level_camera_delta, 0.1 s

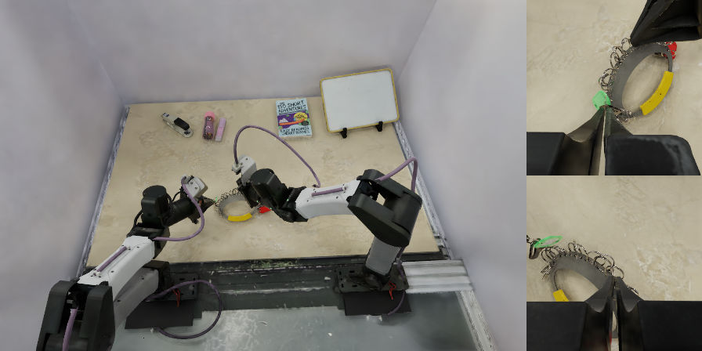R -72 796 424, -64 49 59, 68 0 74, 2. L -173 791 383, 68 36 63, 68 0 -73, 2. Camera 879, -1 86 52, 100 1 0

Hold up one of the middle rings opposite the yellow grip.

R492499502502502501498 L484498504500500500498
